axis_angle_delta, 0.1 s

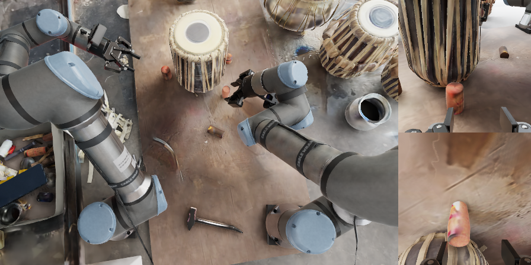R 474 -94 93, 19 48 -86, -93 36 0, 64. L 578 276 108, -25 -88 -41, -96 27 1, 56. Camera 74 0 989, 26 2 -97, 3 -100 -1

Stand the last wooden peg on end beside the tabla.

right position: -3.9 2.8 0.8; rotation: -0.95 0.29 -0.07 22.4; gripper: 6.4
left position: -3.4 7.8 5.7; rotation: 0.70 -0.17 0.69 7.9; gripper: 5.7
